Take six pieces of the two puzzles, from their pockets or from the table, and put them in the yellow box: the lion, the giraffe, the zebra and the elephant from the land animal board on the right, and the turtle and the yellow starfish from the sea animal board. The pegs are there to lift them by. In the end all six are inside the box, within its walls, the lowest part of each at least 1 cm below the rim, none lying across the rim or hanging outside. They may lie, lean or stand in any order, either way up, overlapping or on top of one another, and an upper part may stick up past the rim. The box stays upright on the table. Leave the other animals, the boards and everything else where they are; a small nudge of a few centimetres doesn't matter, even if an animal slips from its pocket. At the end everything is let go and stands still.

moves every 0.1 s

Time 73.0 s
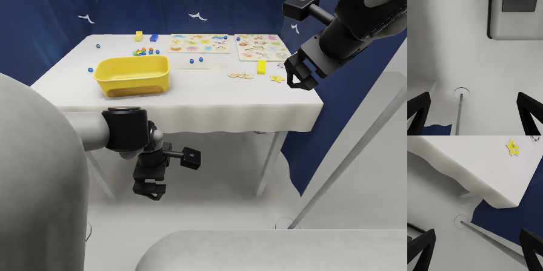C546 R555554345502583556580465549089e585481250 L472616316501600496500496400090e416528266

L496497501e500496498
L484487504499500501500e499484490
L469472507498500502500e499470479
L453456510498498504500e500458467
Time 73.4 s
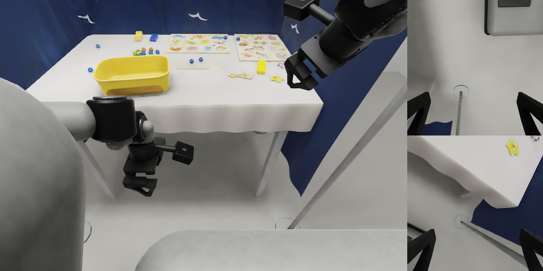C546 R555554345502583556580465549089e585481250 L466610317500600493498493400090e416520260

L445440510499497503500e503453455
L443427505500498502500e507455444
L444418497501497501500e510461437
L449415489503497500500e513471434
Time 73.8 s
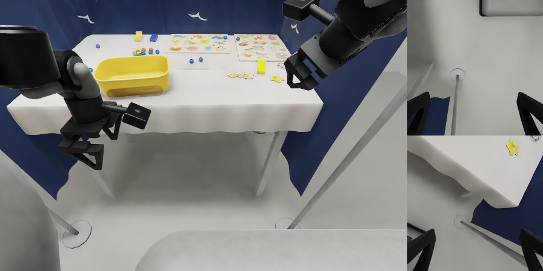C546 R555554345502583556580465549089e585481250 L445582317498600491499491400090e418505240

L457420481505498499500e515481435
L466431476505500498500e514491442
L476448477504500498500e511498455
L485468485503499499500e508500472
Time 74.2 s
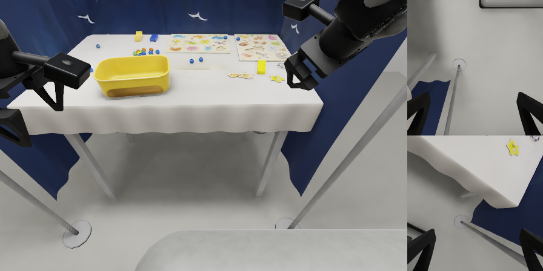C546 R555554345502583556580465549089e585481250 L432558309500600496500496400090e423501221

L494487493e504500487
L499497498
hold
hold
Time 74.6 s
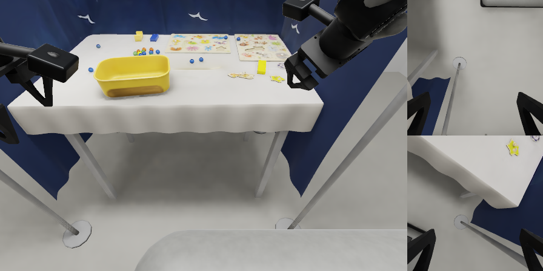C546 R555554345502583556580465549089e585481250 L431556308500600497500497400090e424501218

hold
B505502501
B509504502
B514506502
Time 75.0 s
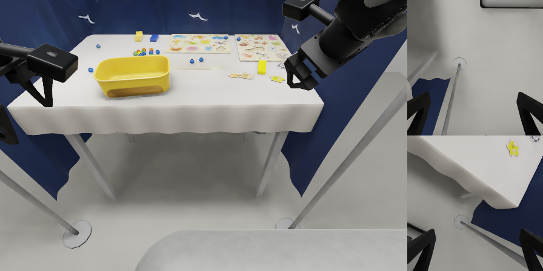C546 R555554345502583556580465549089e585481250 L431556308500600497500497400090e424501218

B517507502
B518508502
B518508502
B518508502
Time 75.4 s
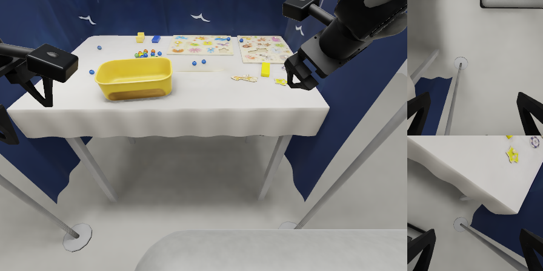C546 R557552348502583556580465549089e587479253 L433554311500600497500497400090e426499221

B518508502
B518508502
B518508502
B517508502
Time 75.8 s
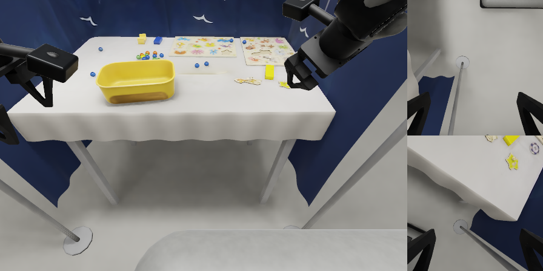C546 R554555347502583556580465548089e584483252 L430557311500600497500497400090e423502221

B517508503
B517508503
B518508502
B518508502
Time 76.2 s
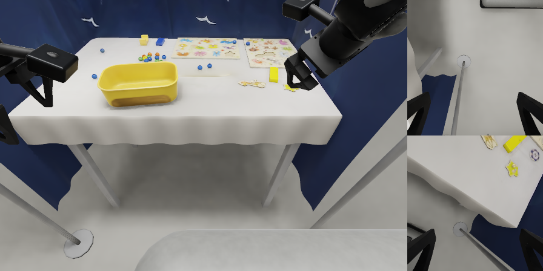C545 R552549345502583556580465549089e583476250 L428551308500600497501497400090e421496218

B518508502
B518509502
B518509502
B518509502
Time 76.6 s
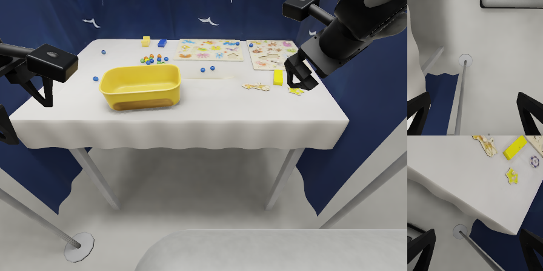C546 R553552349502583556580465549089e583480254 L429554313500600497500497400090e422499223

B518508503
B518508502
B518508502
B518508502
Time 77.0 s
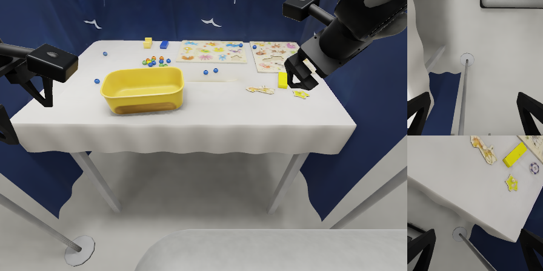C546 R556550343502583556580465549089e587478248 L433552307500600497500497400090e425497217

B518508502
B518508503
B518508503
B518508502
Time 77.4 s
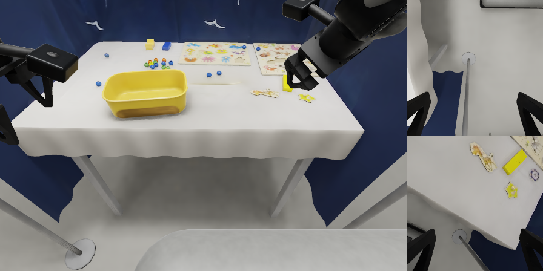C546 R555552348502583556580465548089e585480253 L431554312500600497500497400090e423499222

B518508502
B518508502
B518508502
B518508502
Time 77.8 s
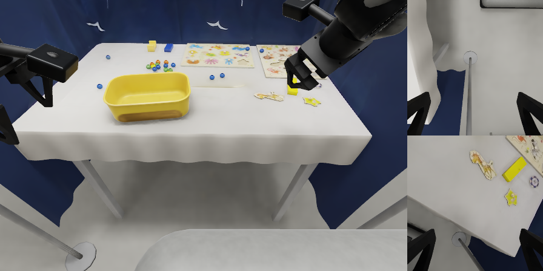C546 R553554347502583556581465548089e583481252 L429556312500600497499497400090e421501222

B518508502
B518508503
B518508503
B518508502
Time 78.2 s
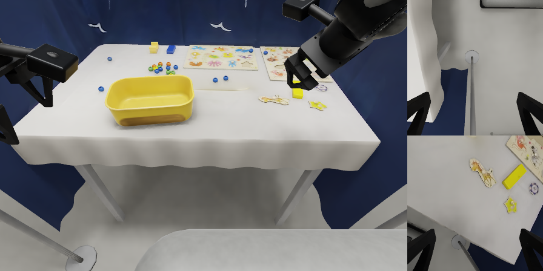C546 R554553349501583556580465549089e586480254 L431555312500600497501497400090e424500222

B518508502
B518508502
B518508502
B518508502
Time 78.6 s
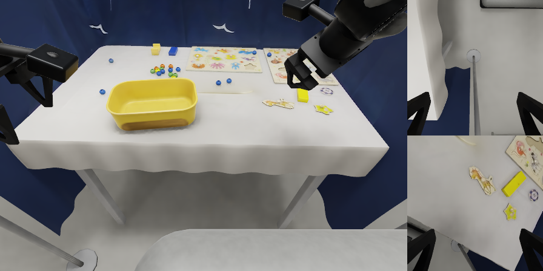C546 R553553346502583556581465548089e582481251 L429555312500600497499497400090e420500222

B517508502
B517508502
B517508503
B518508503
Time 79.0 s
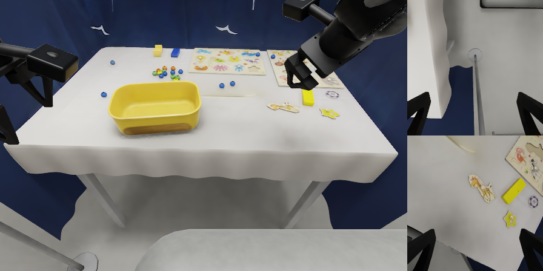C546 R551553343502583556580465549089e582481248 L428555306500600497500497400090e420500216

B518509502
B518509502
B518509502
B518508502
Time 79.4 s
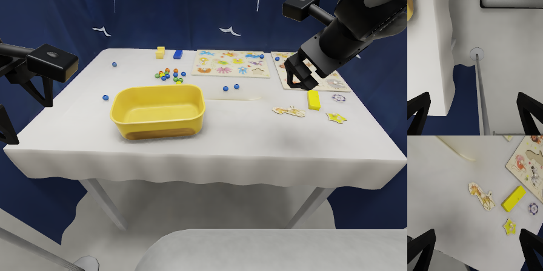C546 R556557349501583556580465549089e588485254 L433559311500600497501497400090e426504221

B518508502
B518508502
B518508502
B518508503
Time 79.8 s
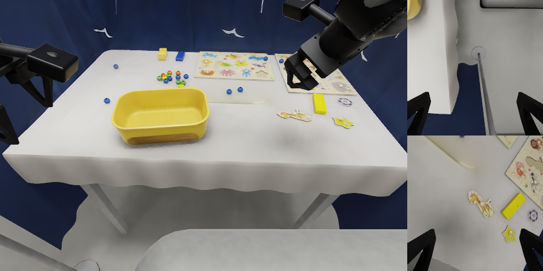C546 R554556349502583556580465549089e585483255 L431558313500600497501497400090e424503223

B518508503
B518508502
B518508502
B518508502
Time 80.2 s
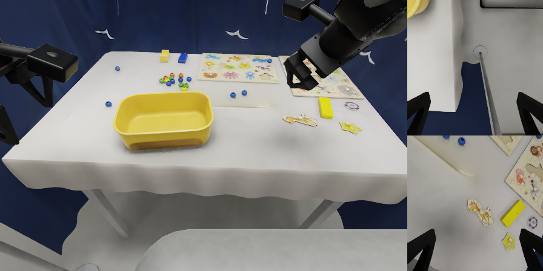C546 R552555348502583556580465549089e583483253 L429557311500600497501497400090e422502221

B518508502
B518508503
B518508502
B518508502
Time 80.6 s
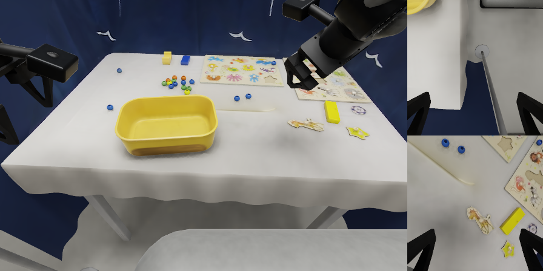C546 R559556346502583556580465548089e590483251 L436558311500600497500497400090e428503221

B518508502
B518508502
B518508502
B518508502
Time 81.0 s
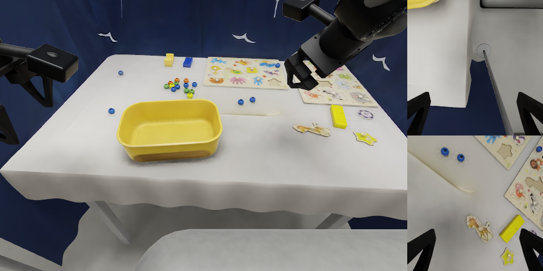C546 R555558345502583556580465548089e585485250 L431560310500600497500497400090e423505220

B518508503
B518508503
B518508502
B518508502
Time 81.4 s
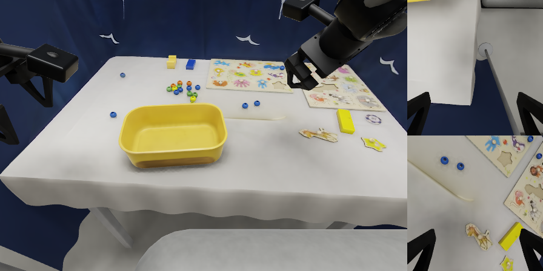C545 R551555350502583556580465549089e582483255 L428557314500600497500497400090e420502224

B518508502
B518508502
B518508502
B518508502
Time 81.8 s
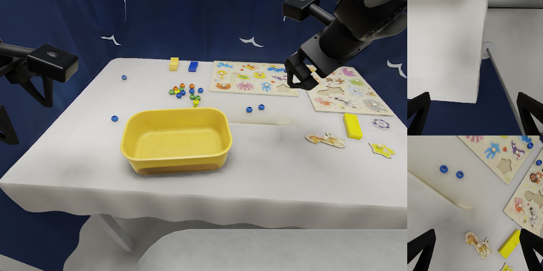C546 R554549348502583556580465549089e585476254 L430551312500600497500497400090e423496222

B518508502
B518508503
B518508503
B518508502
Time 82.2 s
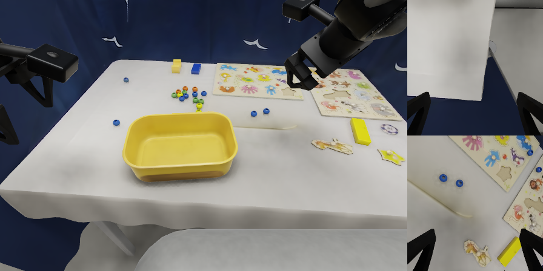C546 R554549352501583556580465549089e585476258 L431551315500600497501497400090e424496225

B518508502
B518509502
B518509502
B518508502
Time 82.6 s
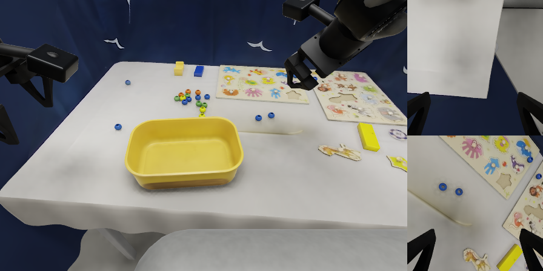C546 R554553346502583556580465548089e584480251 L430555311500600497500497400090e422500221

B518508503
B518508502
B517508502
B518508502
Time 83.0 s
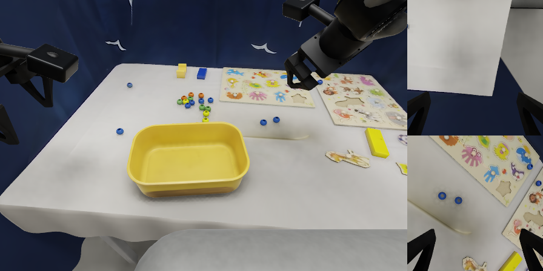C546 R555553347501583556580465549089e586481252 L431555310500600497501497400090e424500220

B518508503
B518508503
B518508502
B518508502
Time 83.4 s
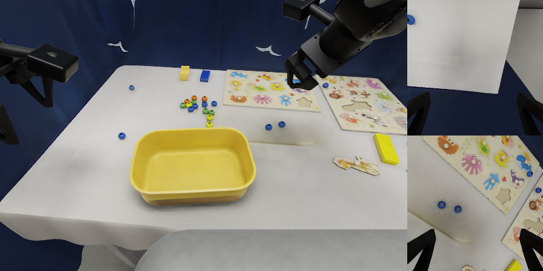C546 R554554347501583556580465549089e585481252 L430556310500600497501497400090e423501220

B518508502
B518508502
B518508502
B518508502
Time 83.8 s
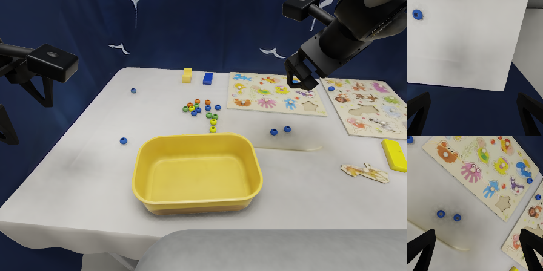C545 R554554344502583556581465548089e584482249 L430556309500600497499497400090e422501219

B518508502
B518508503
B518508503
B518508502
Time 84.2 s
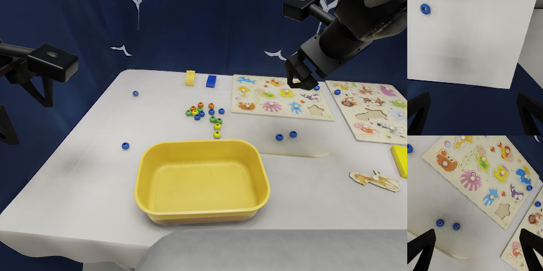C546 R553555348501583556580465549089e584482253 L430557311500600497501497400090e423502221

B518508502
B518508502
B518508502
B513506502
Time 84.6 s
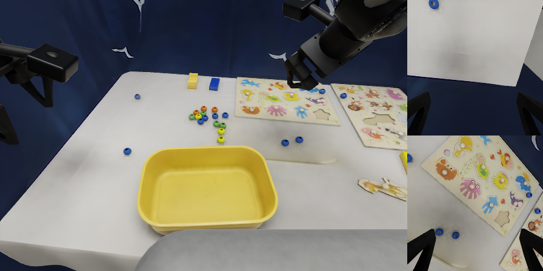C546 R552554347502583556580465548089e582482251 L428556311500600497499497400090e420501221

B508504501
B504503500
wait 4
R501500502e500500500
R502499506501499501500e502501501
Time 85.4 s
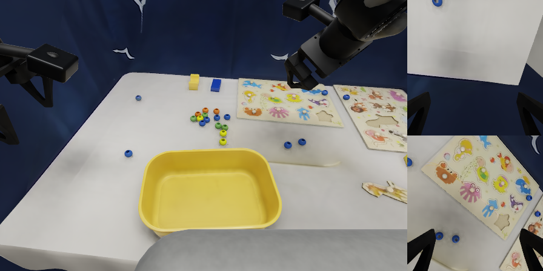C546 R553555348502583556580465548089e583483253 L429557312500600496500496400090e421502222

R504497512503498502500e504503502
R506496519504496503500e506504504
R509494524505495504500e508506504
R513494527506495504500e510507505
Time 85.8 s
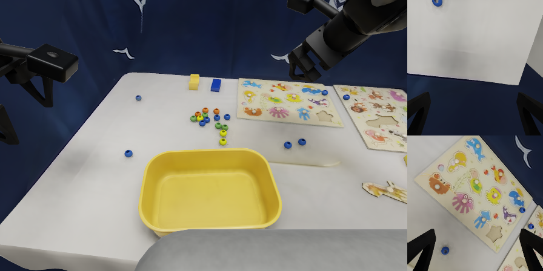C546 R555553355496579561578464551089e585484254 L429557312500600496500497400090e421502222

R516495528506494504500e511508506
R520496529505492503500e512510506
R525497529505491502500e513511506
R530499527504490500500e514512506
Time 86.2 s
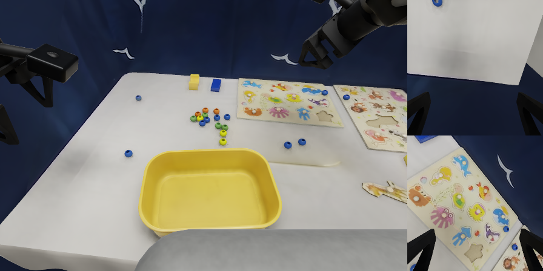C546 R563551366486574566572461558089e589487256 L429557312500600496500497400090e421502222

R535504522502490498500e514512506
R539508518501490497500e514513505
R544514513499489495500e515514504
R549519507496489493500e515514504
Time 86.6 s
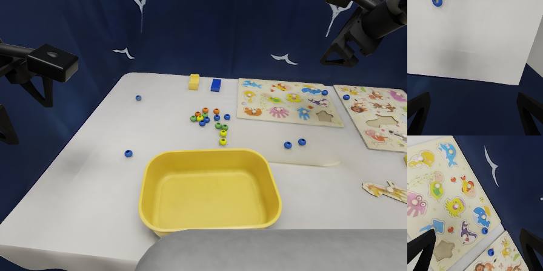C546 R578554373481574564559456568089e595492258 L429557312500600496500497400090e421502222

R553524500493489491500e514514503
R556529492491490490500e513514502
R559534485489490489500e513514501
R562537478486491488500e512514501
